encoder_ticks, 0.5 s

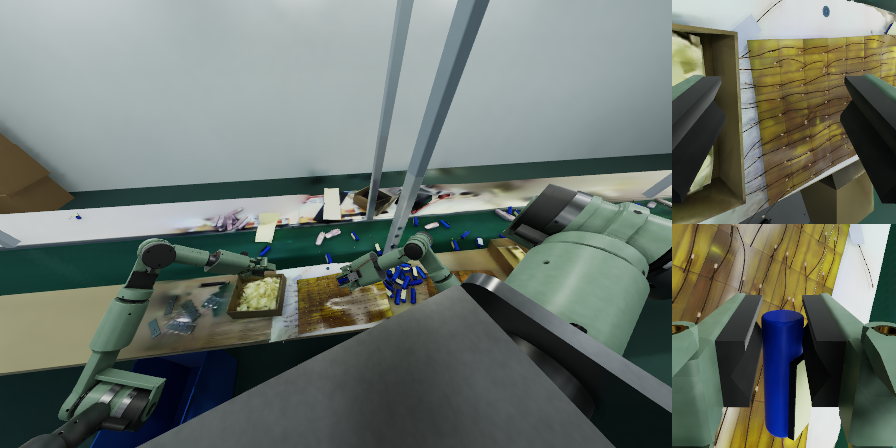R joints 91 -89 -84 -118 36 86 -81, 426 -186 122, 37 49 -79, 89 5 45, 18. L joints 51 95 -73 -88 -48 90 -34, 551 69 179, 1 -65 -76, -27 -73 62, 53. Torso joints 688. Base. Head -24 45. Camera 101 -23 811, 65 -28 -71, -40 -92 0
3086,1040,1087,709,2458,3024,1131,18,2627,3127,1220,1045,1504,3072,1665,53,688,0,0,2048,1777,2559

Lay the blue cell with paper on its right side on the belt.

3373,1039,852,798,2331,3181,975,0,2527,3170,1302,1092,1489,3095,1624,52,688,0,0,2048,1777,2559
